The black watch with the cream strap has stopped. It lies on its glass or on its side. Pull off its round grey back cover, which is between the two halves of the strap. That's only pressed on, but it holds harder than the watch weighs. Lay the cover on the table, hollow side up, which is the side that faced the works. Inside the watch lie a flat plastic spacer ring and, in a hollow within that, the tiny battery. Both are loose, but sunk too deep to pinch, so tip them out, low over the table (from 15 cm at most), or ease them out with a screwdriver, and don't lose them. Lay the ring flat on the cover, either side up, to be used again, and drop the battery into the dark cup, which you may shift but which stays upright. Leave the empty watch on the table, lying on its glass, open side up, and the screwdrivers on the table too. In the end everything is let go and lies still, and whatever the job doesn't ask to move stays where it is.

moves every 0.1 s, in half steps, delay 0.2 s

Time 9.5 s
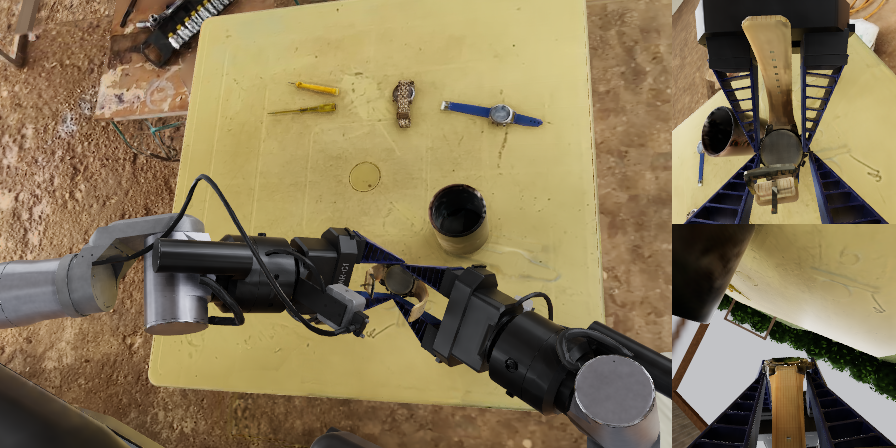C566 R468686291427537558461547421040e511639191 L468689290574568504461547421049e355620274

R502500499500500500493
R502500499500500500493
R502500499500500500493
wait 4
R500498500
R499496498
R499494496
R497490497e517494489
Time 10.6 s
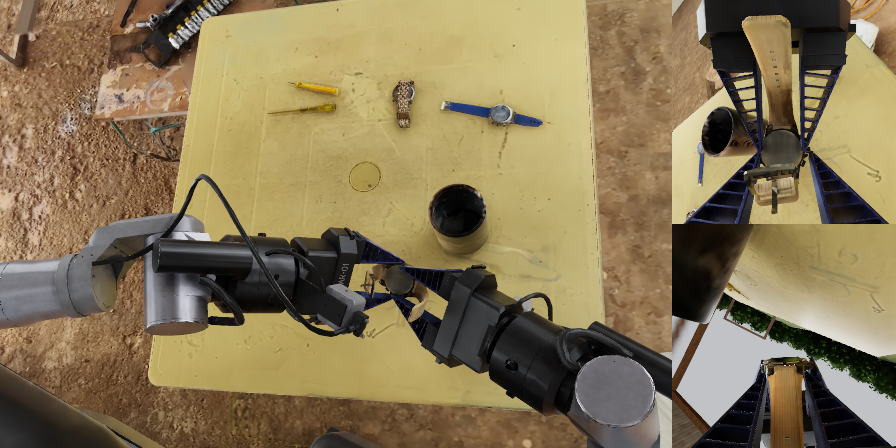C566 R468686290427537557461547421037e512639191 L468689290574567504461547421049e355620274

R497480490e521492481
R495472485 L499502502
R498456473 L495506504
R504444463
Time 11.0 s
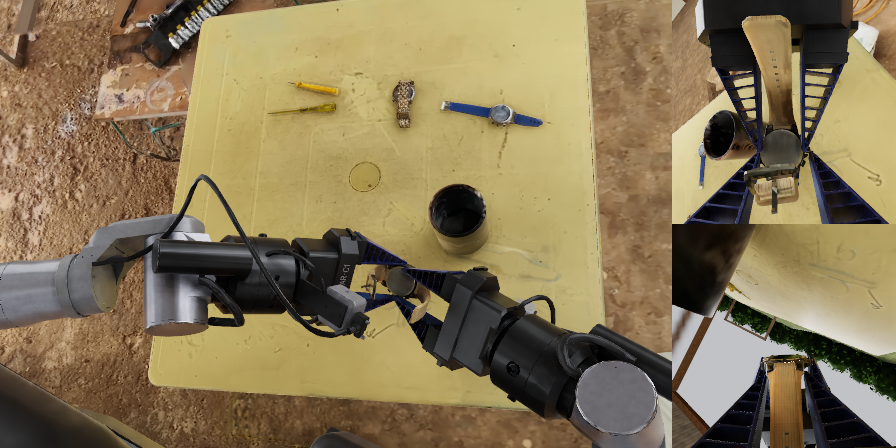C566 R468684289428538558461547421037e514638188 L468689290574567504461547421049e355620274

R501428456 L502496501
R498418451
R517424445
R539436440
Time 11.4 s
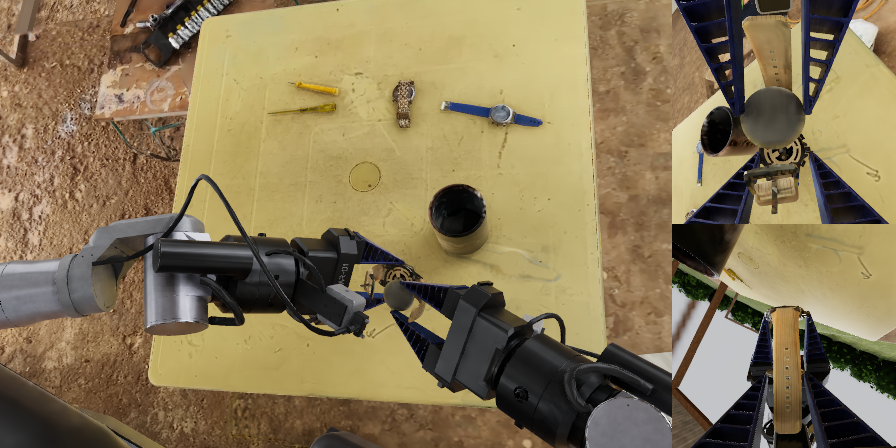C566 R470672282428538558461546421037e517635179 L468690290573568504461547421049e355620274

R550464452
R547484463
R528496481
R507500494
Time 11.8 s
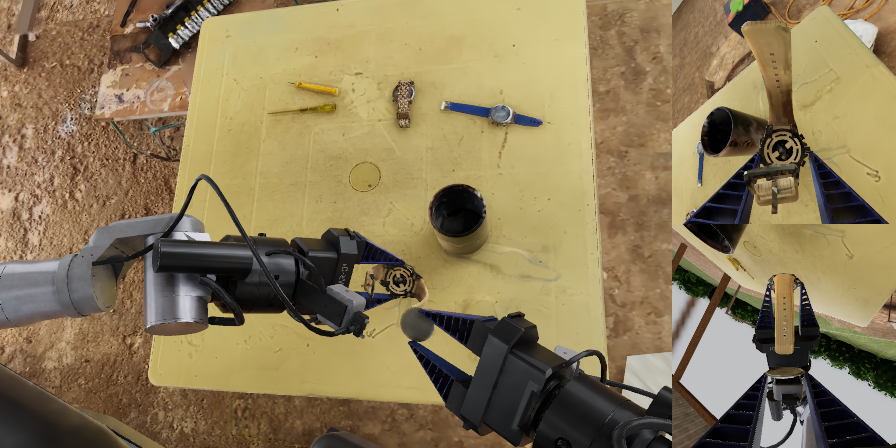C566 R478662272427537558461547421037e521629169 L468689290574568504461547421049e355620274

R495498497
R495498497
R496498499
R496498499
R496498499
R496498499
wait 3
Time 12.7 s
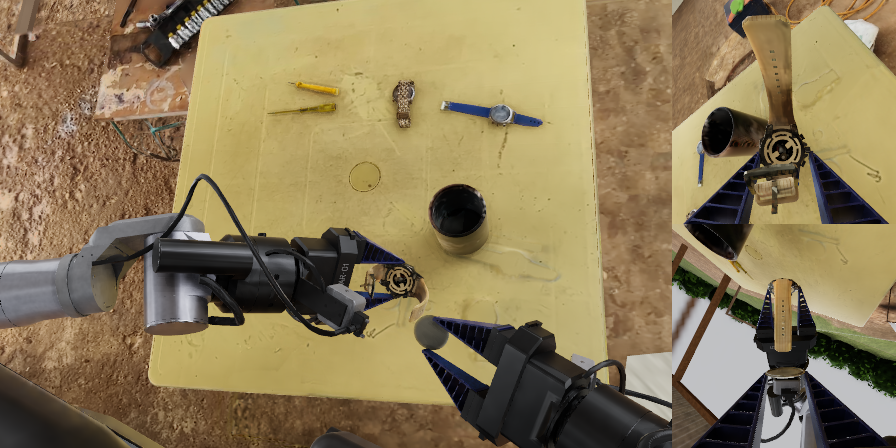C566 R480662270427537558461547421037e522628167 L468689290574568504461547421049e355620274

hold
R507508504507498488490
R515518508515494475490
R525528513523488460490 L498502501490488501490
R532536517529486450504 L494504502480476502490
R533536519532486445500 L492506500467464501490
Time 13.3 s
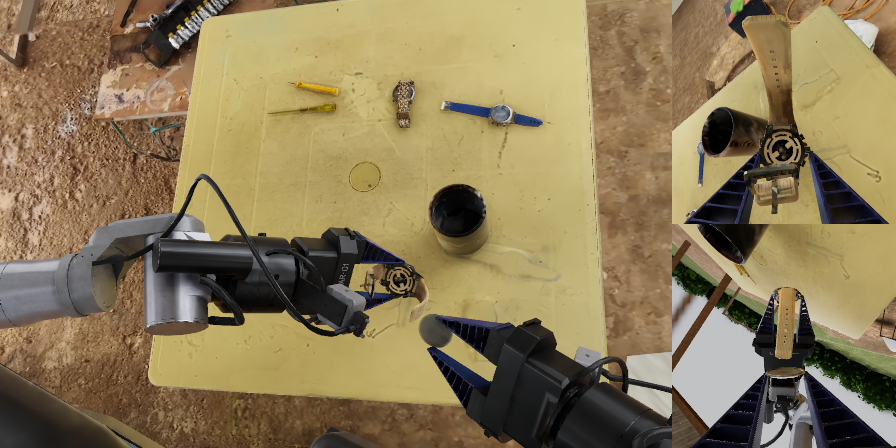C566 R482665271430542558470557423037e523628168 L468689291573568505463546419049e355621273

R532536517532486447490 L490508501457456502490
R532534517532486447490 L488508502455454503490
R532538516530486447490 L488508503455454503490
R530536516530486447504 L488508502455452503490
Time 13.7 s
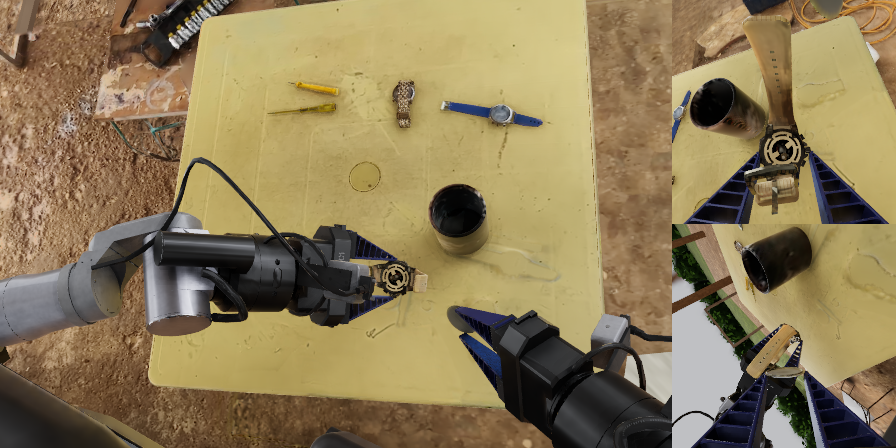C566 R489672275443553563505579438037e524628168 L466690291571570507487522403049e356624268

R530538516530486447500 L488508503455452503490
R522536512530486447490 L488508502455454503490
R517538508530486447490 L487508504456452505490
R507536504531486449490 L486510502456452505490
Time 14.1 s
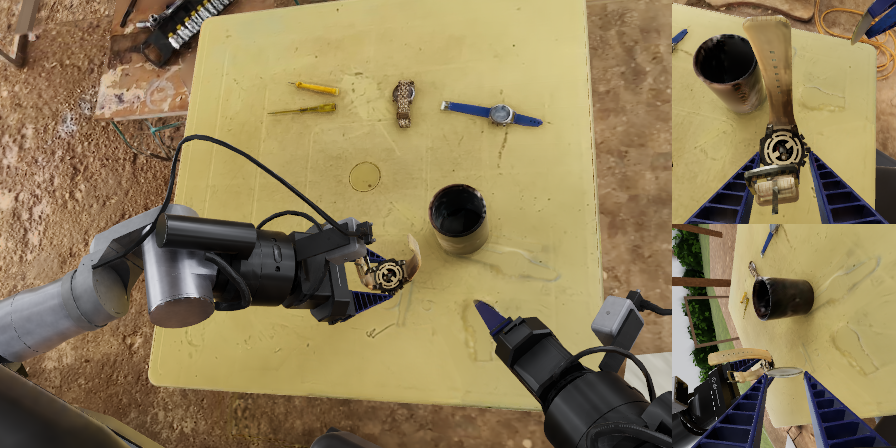C566 R496680278459558571544581460037e522627166 L464692292567574506521489403049e358628262

R504538499531486449504 L488510502455454503490
R501540496530486447500e464498477 L486510502455452503490
R500542494530486447490e476498482 L486510502455452503490
R501542496529488450490 L488510502454454501490
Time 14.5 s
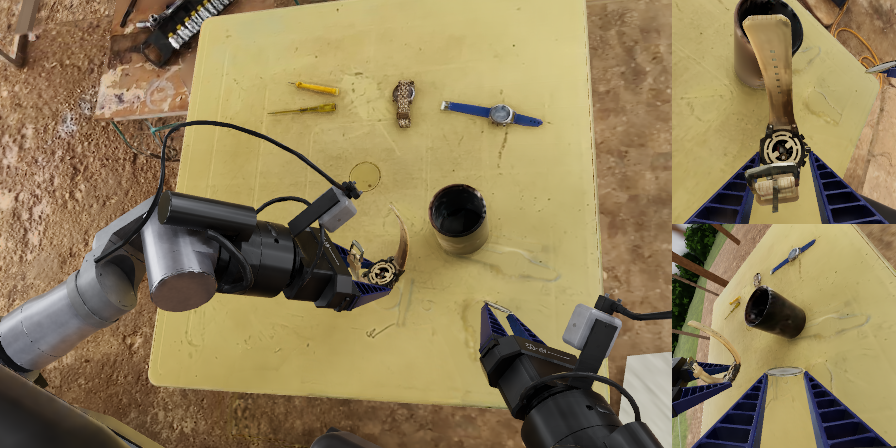C566 R498687280473553580576563484037e517627162 L461693292563578504553461424049e362631259

R502544493528486448504 L487510504452454502490
R500544494528484448500 L488512503452454493490
R500544494528484448500 L488514503456456484490e509512462
R498554494524488455490 L486518502457458475490e505510453
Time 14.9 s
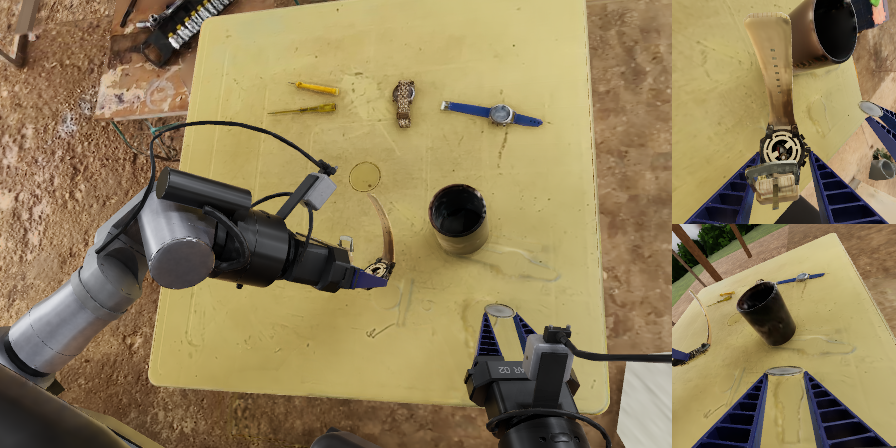C566 R498694280483541590595531504037e517627162 L459694293563578499572441463049e365634255

R498566494517490466490 L488518503459460466490
R499562496507494481504 L485522506458460464490
R502552499502498493500 L485524506459460466490
R502532501 L487522506459462466490
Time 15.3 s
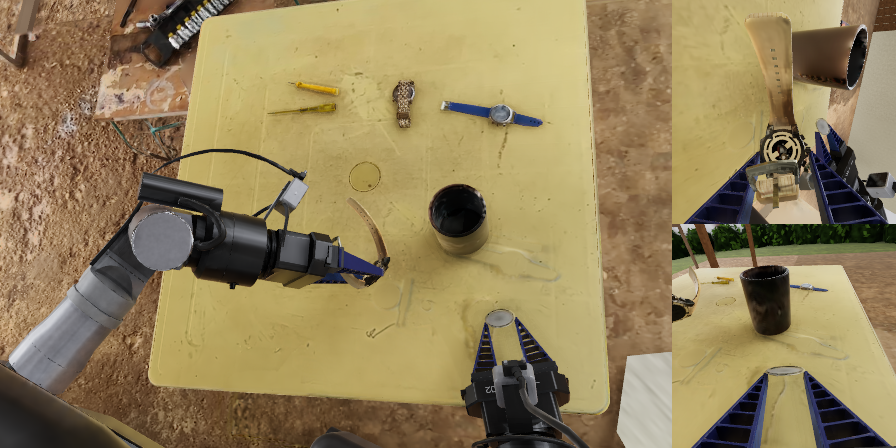C566 R498705279487531594599502513037e522630170 L458696294579562497562421504049e366636248

R502520499 L488520503460462464490
R502508499500500500490 L488520502466468470490
R501502502500500500504 L489518499473476479490
L496494499479486477490
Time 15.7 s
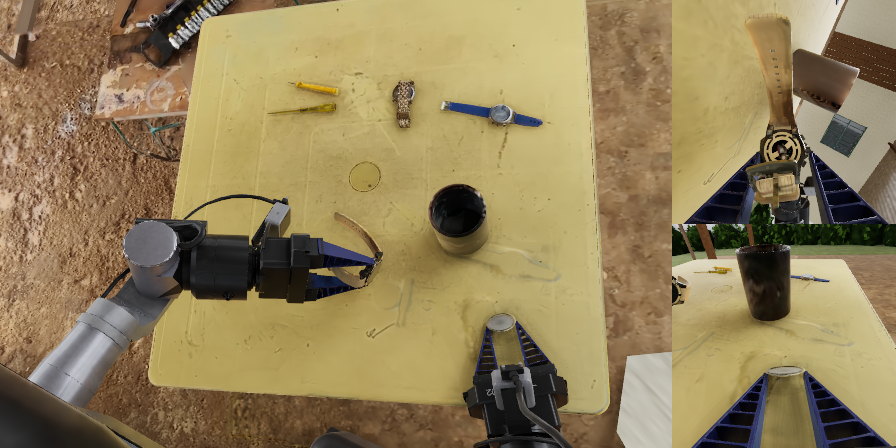C566 R498711279487531594599500514037e521632175 L456699296592540506534415540049e371638242

L499476498481492472490
L500476500487494477490e499500519
R502498501500500500490 L499480498490496482490e494498516
L505490490493502490490
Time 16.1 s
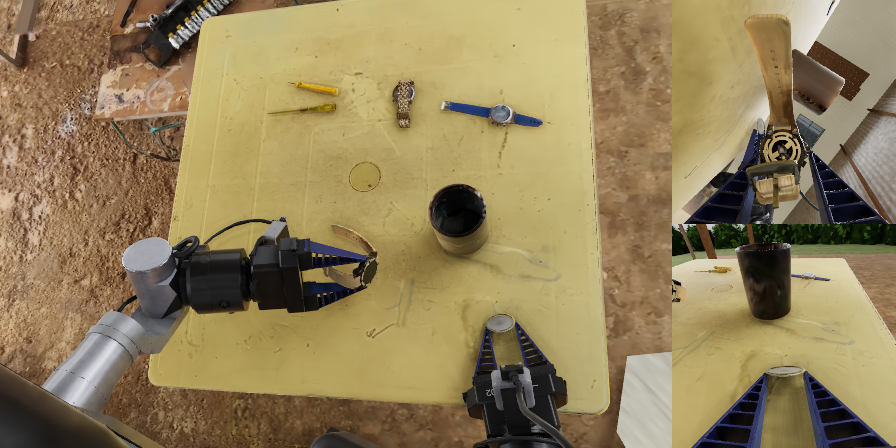C566 R498711279487531594599500514037e521632175 L455696296597524511514418555049e375639243

R502500501500500500504 L511492488496502493490
L523492485496500495490
L534494480496500495490
L533486478495500489490
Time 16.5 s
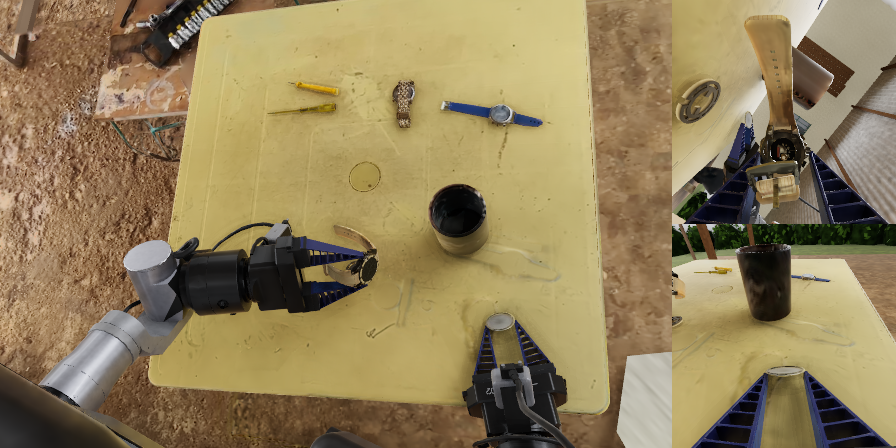C566 R498711279487531594599500514037e521632176 L456694296598517511508419559049e375639244

L529480479493500483490e507502504
L519474486489500478490e507502517
L509474489487502477490
L503476495490502480490
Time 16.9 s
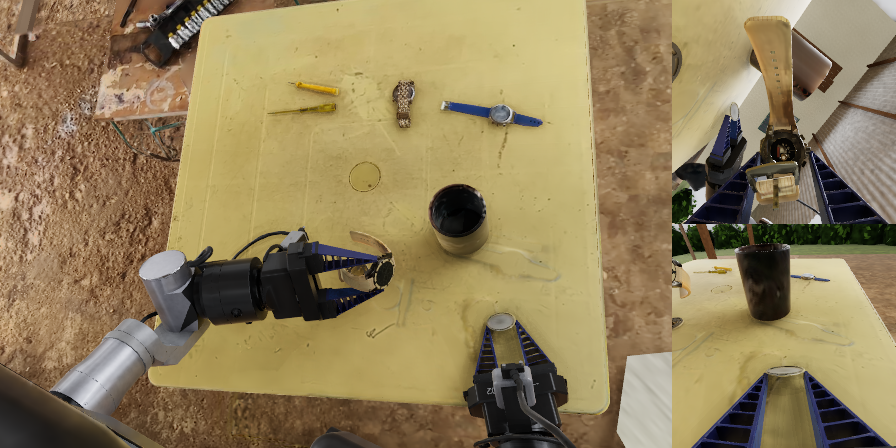C566 R499711279487531594599500514037e521632176 L462689293599508512499421562049e377640244

R499500498500500500490 L501482498492500486490
L499492498496500493490
R500500500500500500504 L501498498
hold
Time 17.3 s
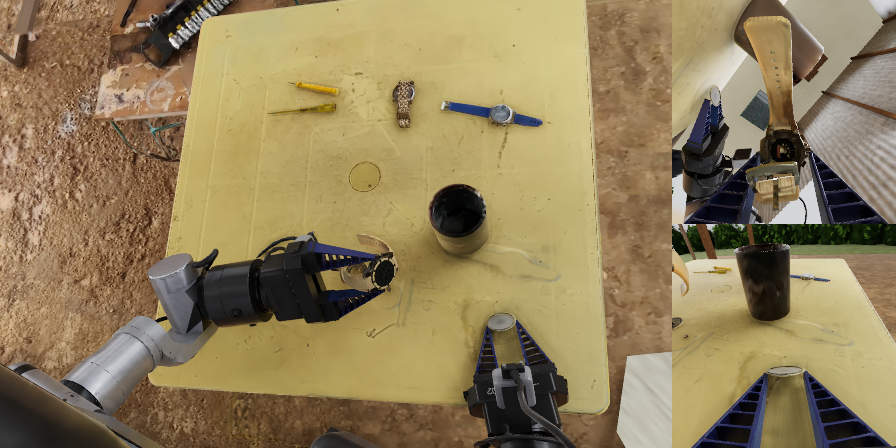C566 R499711279487531594599500514037e521632176 L463685292599497511490426567049e380640247

hold
hold
hold
R500500500500500500514 L498504501506500513490
R500500500500500500514 L497510503514502527490
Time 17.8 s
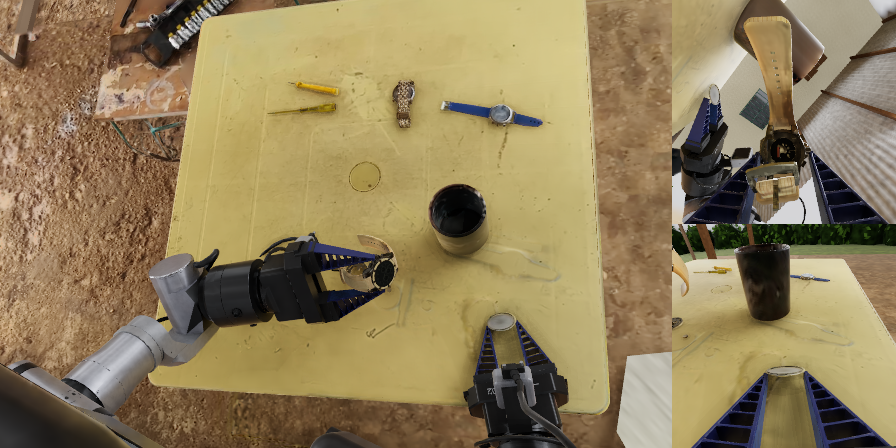C566 R499711279487531594599500514037e521632175 L463685292599496510490426567049e379640247

R500486494500500500509 L493512504525504543490
R500472487 L493514506530506552490
R508454483491498497500 L493510506533508555490
R513444481482494495500 L495508506533508555490
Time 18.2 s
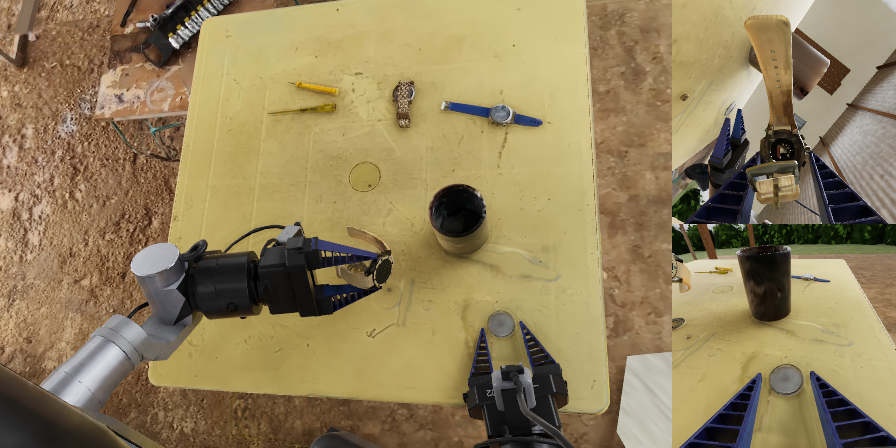C566 R498710278487531594599500514049e521631173 L461689294598520511510419558049e371638242

R514450498473494493500 L493508506532508553490
R517470501475494493500 L500500500519506530490
R521472508471494494500 L501500504521508529490
R523484501472496492500 L497508503515504523490
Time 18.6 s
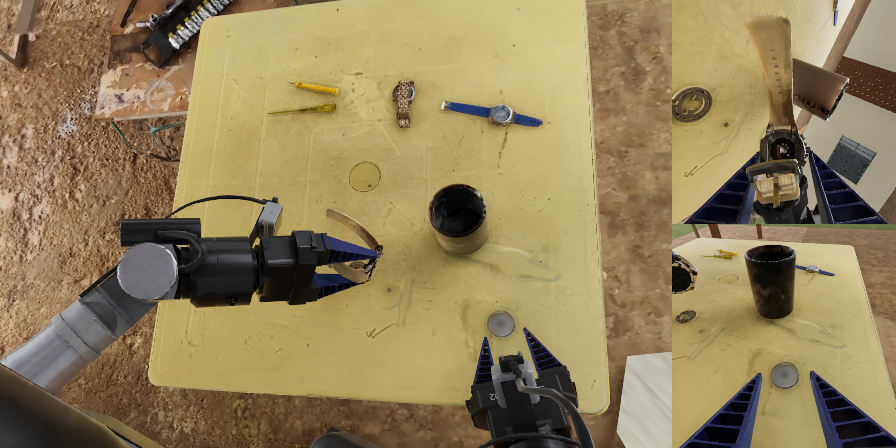C566 R499703275483546587598499520049e517627162 L459692297584553514544419540049e358632243

R525476507468496491500 L491500519524510526490
R521486500474496491500e492516521 L488508514516508520490
R524472512469492488500 L487502525524512524490
R525480499450486486500 L464516540537520539490
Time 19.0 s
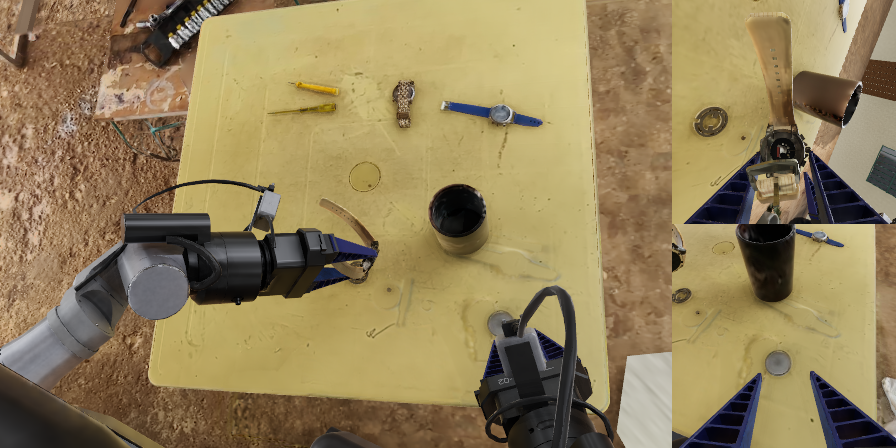C566 R503700275483566573597498524049e507630163 L457694299573565519560425527049e357631246

R531462514447486484500 L460512556544526541490
R525468515459488487500 L457514559543528539490
R519476513469490488500 L454516557543528539490
R508490506484494494500 L454518557543526539490
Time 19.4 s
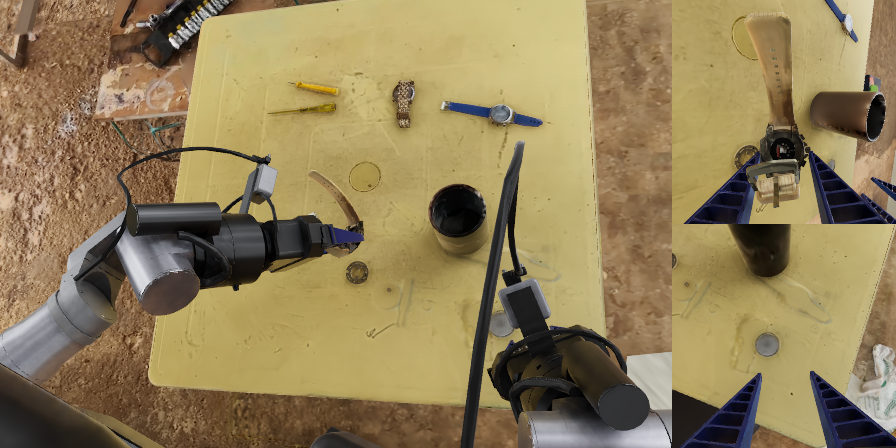C566 R508696274484588545594500533049e514635179 L449698309557577528580440499049e358631250

R502494506 L454520555542526542490
L454520555542526542490
L454518555542528542490
L463536542533522532490
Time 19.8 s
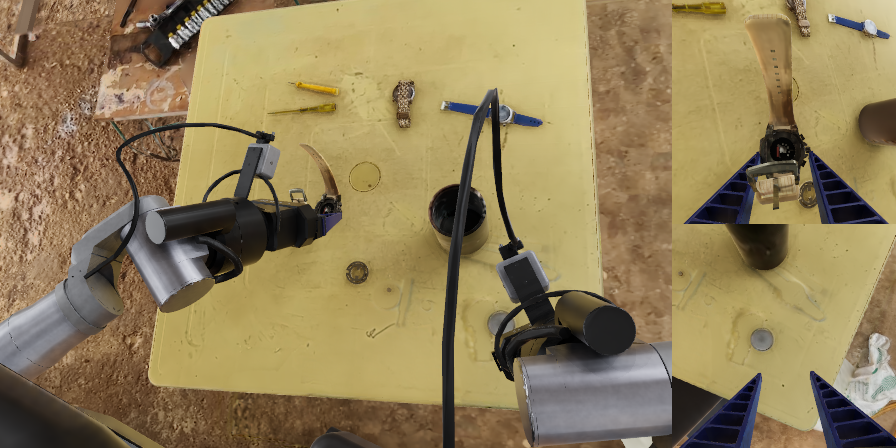C566 R509694275486593535593500536049e519636189 L439701322540580544590472468049e359630255

Re513496500 L473554529523516522490
Re515494502 L486556508510508512490
L498546499
L502526499
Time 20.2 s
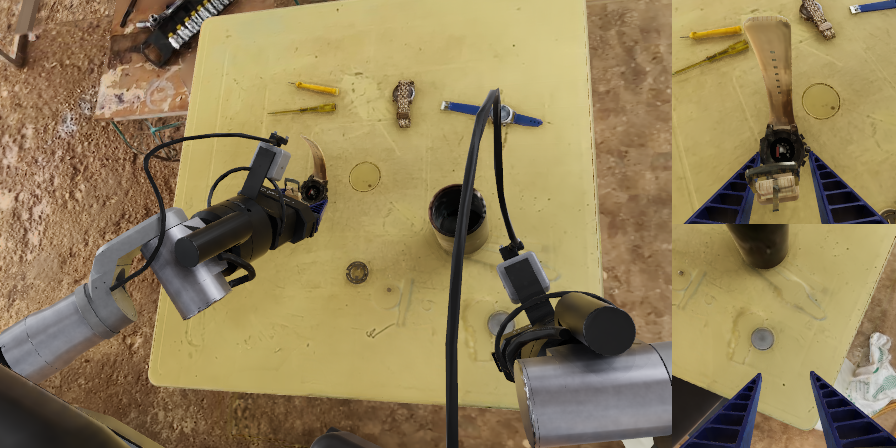C566 R510694274486593535593500536049e520636189 L432709330531577556588500452049e361632255

L501516498
L502506499
L504502499
hold
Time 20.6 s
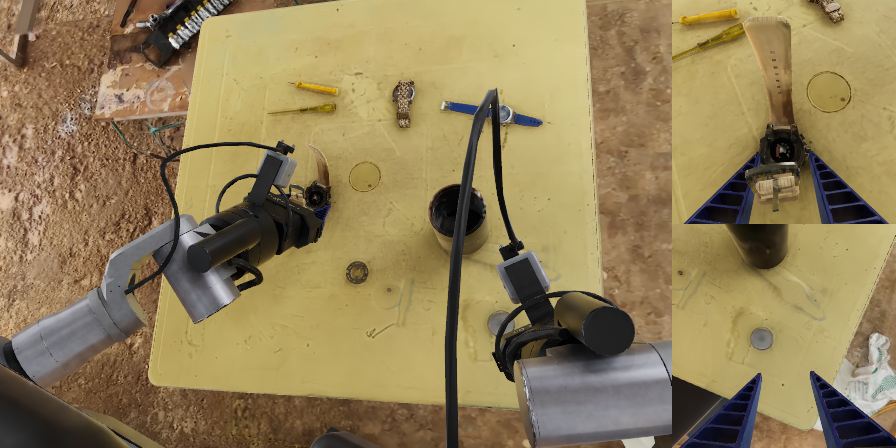C566 R510694275486593535593500536049e520636189 L431714330530577556588500452049e363633255

hold
hold
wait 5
R515496494502506499500 L499502498500500500515
R529490485504512501500 L499502498500500500515
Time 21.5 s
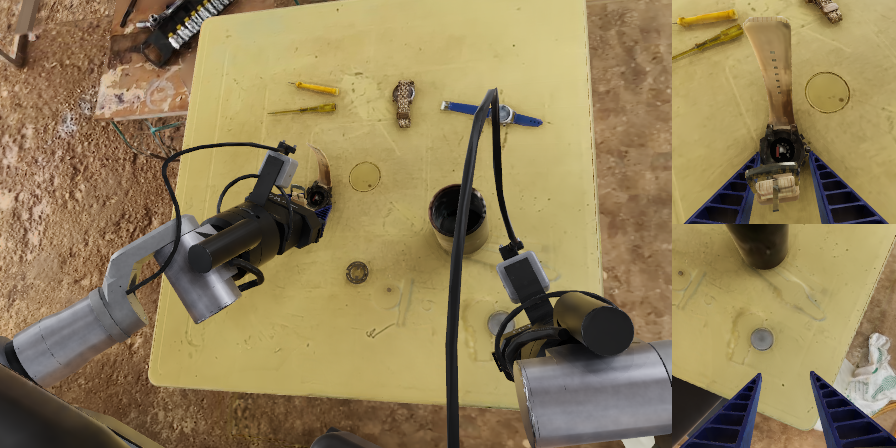C566 R510694275486593535593500536049e521636189 L432714330531577557588501452049e363633255

R550484473506518500500 L493486490500500500513
R561478467507522502500 L488472481
R567476465509524502500 L481452470
R567476465509524502500 L477440463
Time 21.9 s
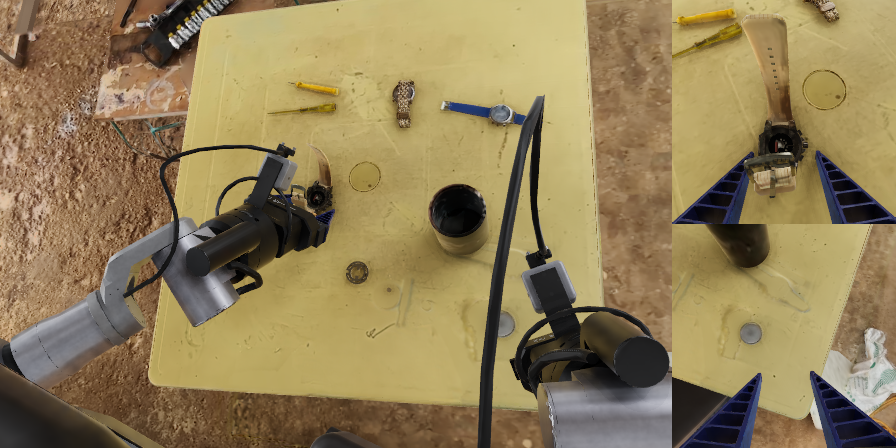C566 R516691271489591540596500528049e521634183 L431712328531577556587500451063e361632253

R566478462509524502500 L482436453500508500500
R568478463508524500500 L490436447499518502500
R555482469506520500500 L518462449496538507500
R545486476504516501500 L544488451493554511500
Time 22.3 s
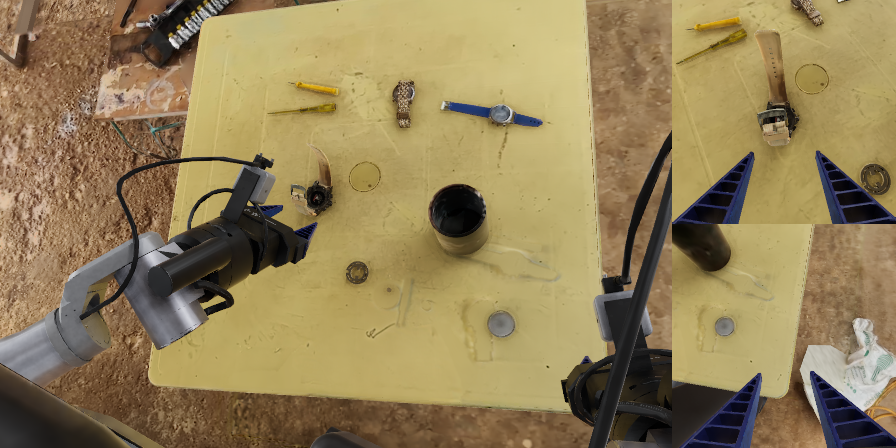C566 R529687265495588547599500511049e521631172 L428701319533577554585501448063e353627250

R525492486502510501500 L554502457493560511500
R511498495 L555506461493562511500
L551510462493562512500
L552508466493560512500
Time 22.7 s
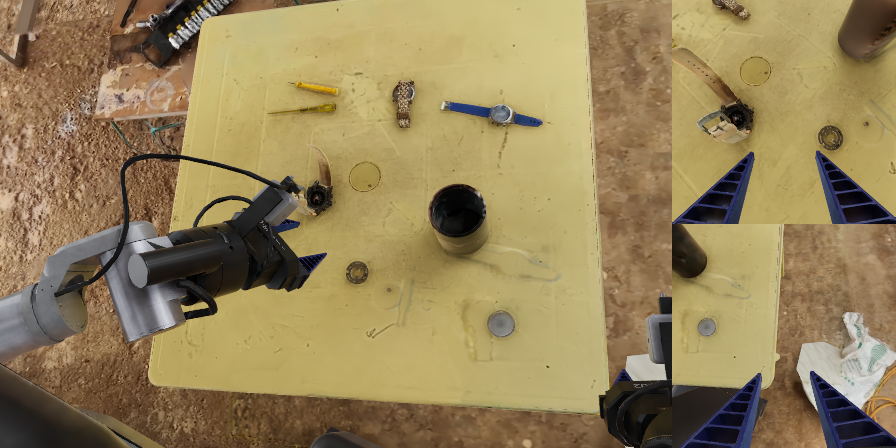C566 R536684261499587550600500502049e520629167 L436699308544583535559502419063e349621261

L545520470493552511500
L539532476496546507500
L521540485497524505500
L506538498499506502500
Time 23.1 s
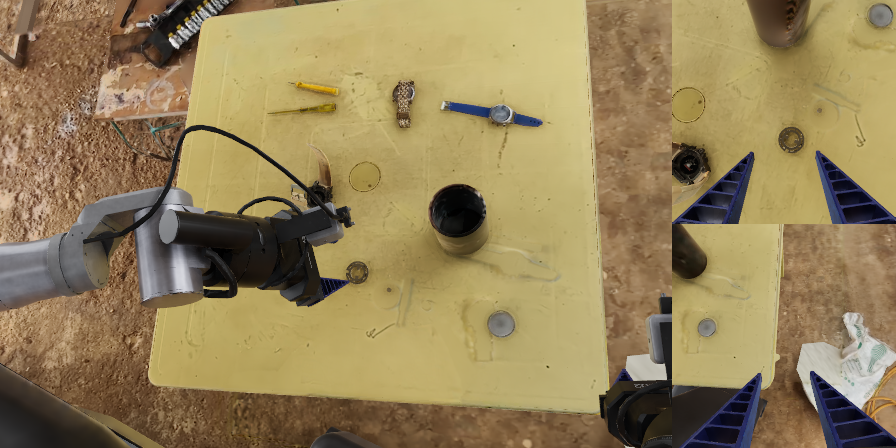C566 R536684261499587550600500502049e520629167 L446703300547588511521501402063e355618277

L497522503
L499506502
hold
hold
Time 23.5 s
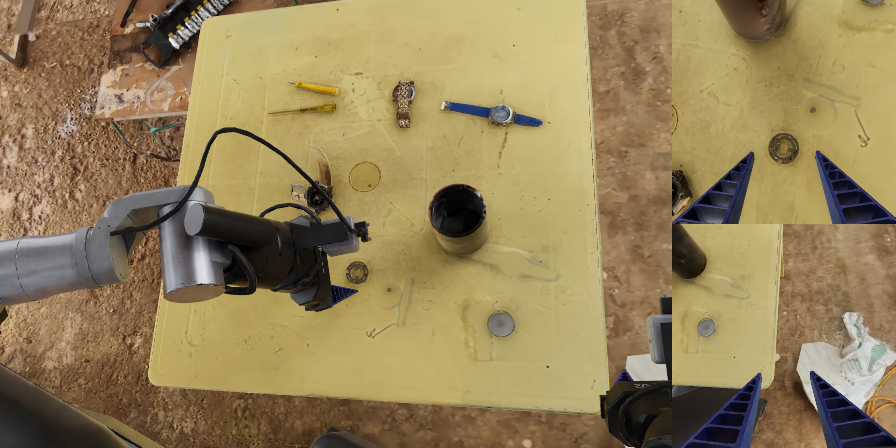C566 R536684261499587550600500502049e520629167 L448709299546589506514500401063e359620279

hold
L502510501502500499487
L501522504500500500487
L498528499498500501492
L496524501
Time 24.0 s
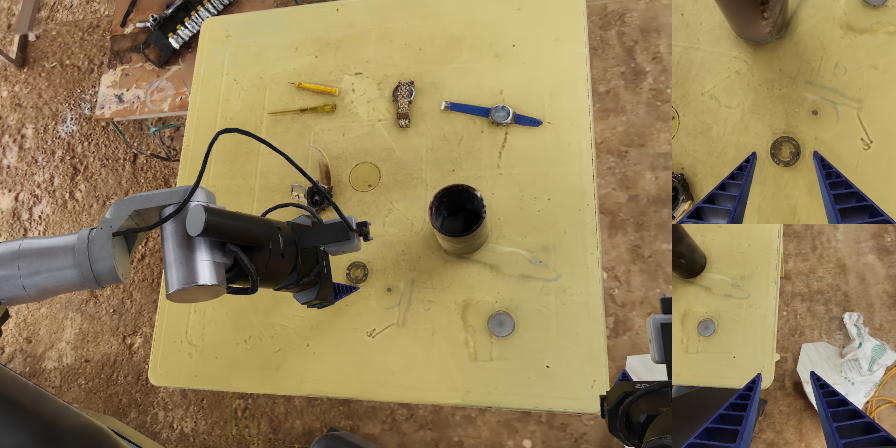C566 R536684261499587550600500502049e520629167 L448710300547588507514500401054e360620279

L500516500
L498510501
L499504498
hold
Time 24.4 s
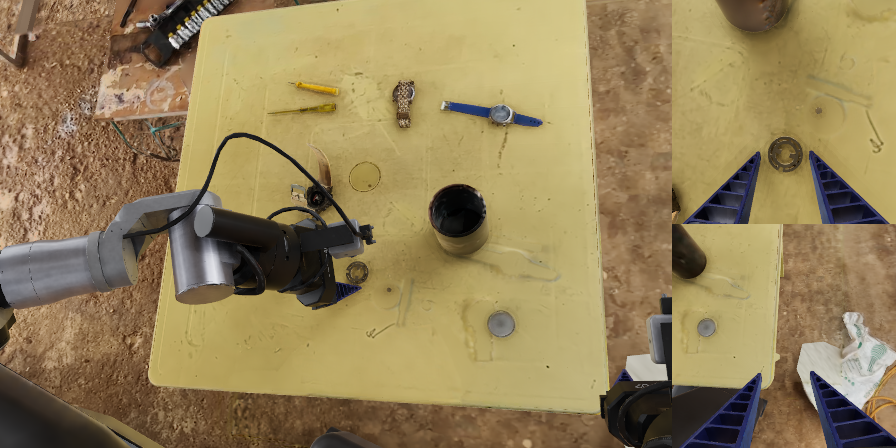C566 R536684261499587550600500502049e520629167 L448714300546588506514500401050e361622278

hold
hold
L498502499500500500475
L500502500500500500475
L500500500500500500486
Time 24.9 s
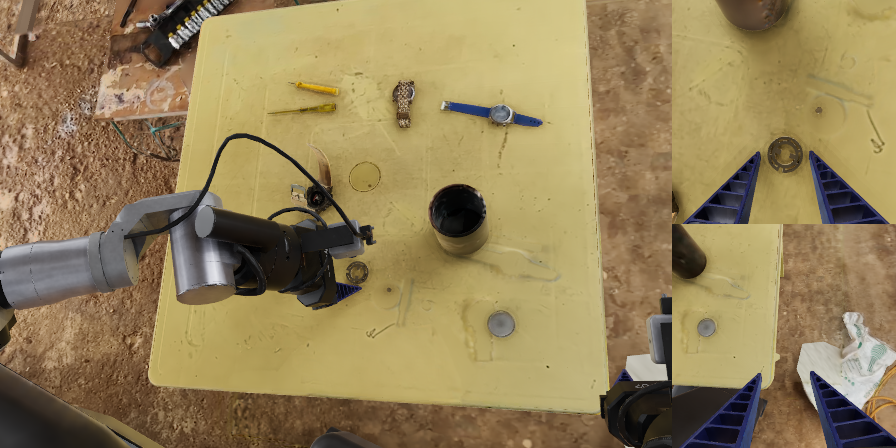C566 R536684261499587550600500502049e520629167 L448714300546588506514500401045e361622278

L500500500500500500493
L498500501500500500493
L498500501500500500493
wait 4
L500488500
L500476500
L522462496
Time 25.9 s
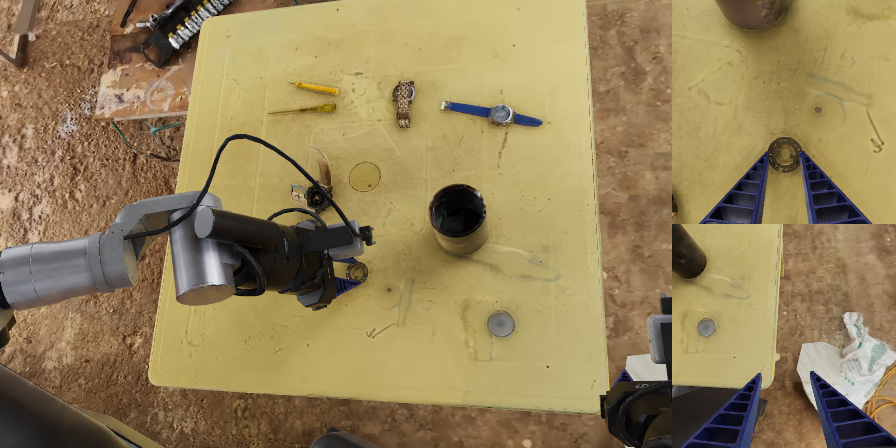C566 R536684261499587550600500502049e520629167 L448714299546588506514500401033e361622278

L540456488
L582466474
L608482464
L620492454
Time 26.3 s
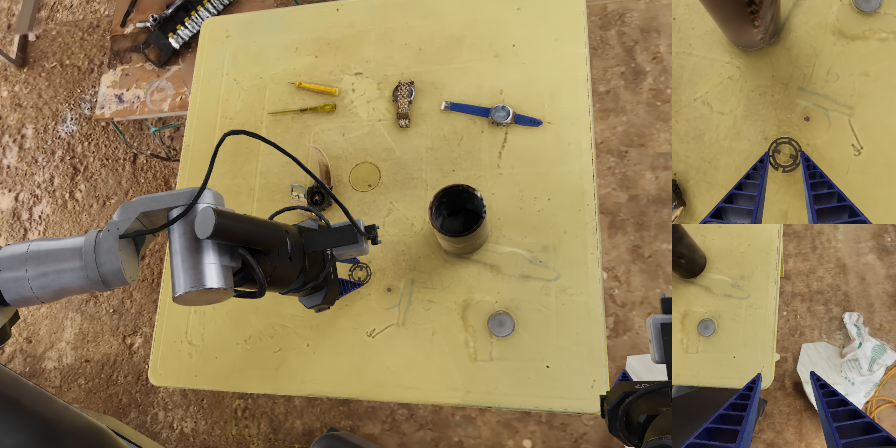C566 R536684261499587550600500502049e520629167 L453708297546589506514500401033e363623278

L614496456
L614496456
L614496456
L612498456
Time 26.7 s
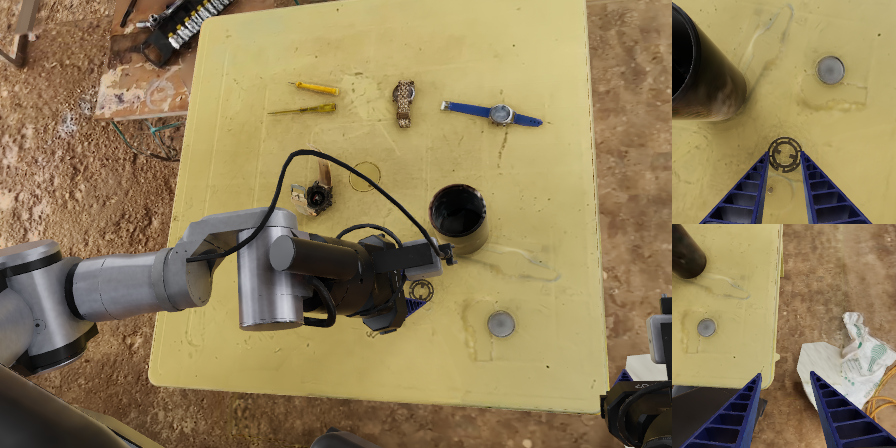C566 R536684261499587550600500502049e520629167 L476706288546588506514500401033e382631276

L612498456
L567512474
L524524491
L499522502
